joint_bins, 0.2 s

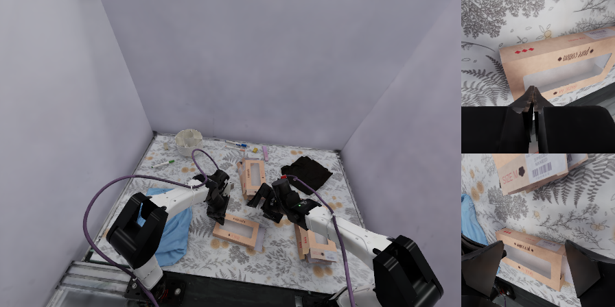R joints 35 93 56 -14 -4 57, 305 -38 82, 48 41 -78, -19 -81 -55, 85. L joints -28 100 65 -44 17 -18, 247 103 48, 2 -35 -94, -21 -92 34, 0. Camera -42 64 805, 66 4 -75, 10 -99 3

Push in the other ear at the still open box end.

138 120 115 133 140 139 231 128 128 128 128 128 128 0
